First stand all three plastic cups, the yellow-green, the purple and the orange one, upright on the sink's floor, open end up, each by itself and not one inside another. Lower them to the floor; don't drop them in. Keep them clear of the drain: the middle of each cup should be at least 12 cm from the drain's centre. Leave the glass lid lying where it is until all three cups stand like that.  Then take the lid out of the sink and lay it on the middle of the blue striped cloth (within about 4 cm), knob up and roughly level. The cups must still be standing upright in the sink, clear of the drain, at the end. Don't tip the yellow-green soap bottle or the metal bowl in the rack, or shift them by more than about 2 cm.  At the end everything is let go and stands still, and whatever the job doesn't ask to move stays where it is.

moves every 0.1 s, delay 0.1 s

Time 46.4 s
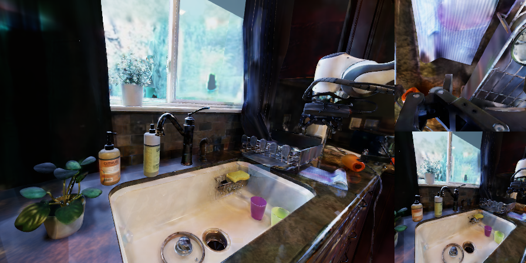C511 R649537432524594525420504560088e702448320

R554491522493499506500
R556491522493499506500
R557491522493499506500
R557491522493499506500
R557492522492499506500
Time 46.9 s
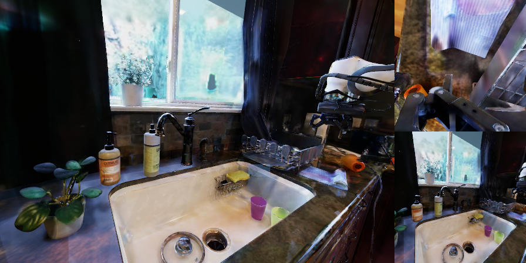C511 R665538437517597518417504556088e707452319

R556493523492499505500e503507512
R554494524492499505500
R553495527493499505500
R553495528493499505500
R553495528493499505500
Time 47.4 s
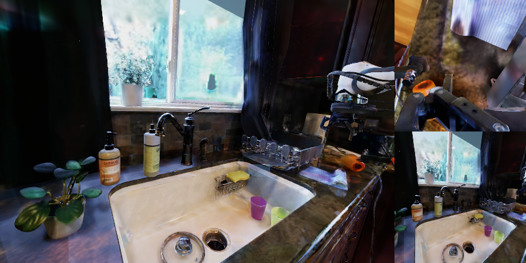C511 R683541442511599508415505552087e710456323

R554496529493499505500
R554497530493499505500
R554497530493499505500
R554497530493500505500e496516537
R554498531493500505500e494517540
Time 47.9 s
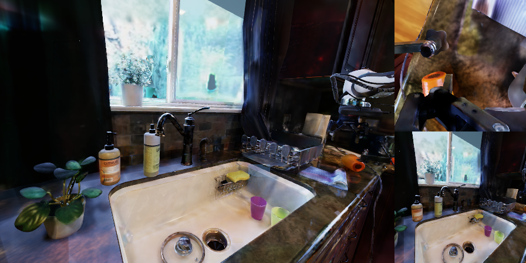C511 R698546449506600498412506548087e712463332

R554497531493500505500
R554497532494500505500
R553496532494500505500
R551495531495500505500
R543491527497501504500
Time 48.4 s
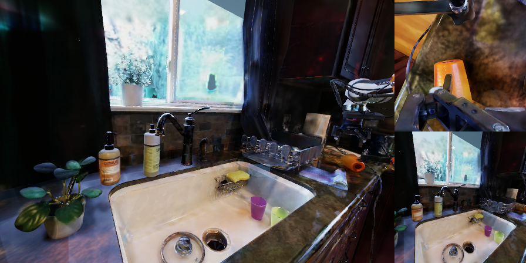C511 R713553456501599487410507544087e711471345

R538489524498502504500
R536486521498502503500
R535483519499502502500
R534482518
R531480516501503501500
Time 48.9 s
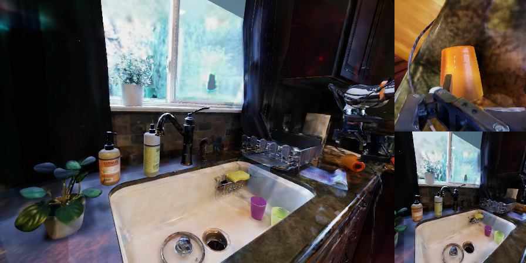C511 R720558461497598480409506541087e707480356

R530479514501503500500
R530478513501503500500
R529478513502503499500
R529478512502503499500
R528477511502503499500
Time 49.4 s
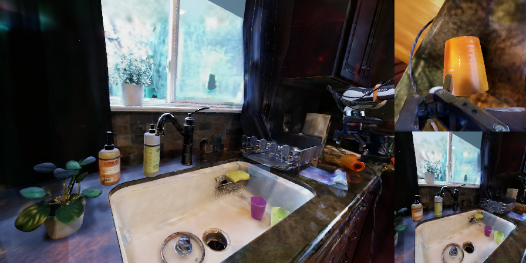C511 R723560464495597477409505540087e704484362

R527476509502503498500
R525475508503503498500
R524474507504503498500
R523473505504503497500
R524473505504503497500
